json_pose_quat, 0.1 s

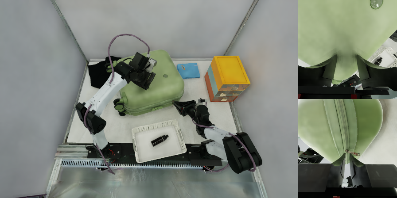R 281 -141 125, 84 49 -23, -21 -10 -97, 10. L 337 58 256, 47 -30 -83, -57 -82 -2, 58. Camera -161 2 956, 49 3 -87, 1 -100 -3
{"right": {"position": [0.281, -0.141, 0.125], "rotation": [0.542, -0.676, 0.399, -0.302], "gripper": 0.010}, "left": {"position": [0.337, 0.058, 0.256], "rotation": [0.076, 0.911, -0.291, 0.281], "gripper": 0.058}}

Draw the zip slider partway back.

{"right": {"position": [0.278, -0.128, 0.120], "rotation": [0.535, -0.687, 0.395, -0.295], "gripper": 0.000}, "left": {"position": [0.329, 0.061, 0.227], "rotation": [0.068, 0.928, -0.287, 0.229]}}
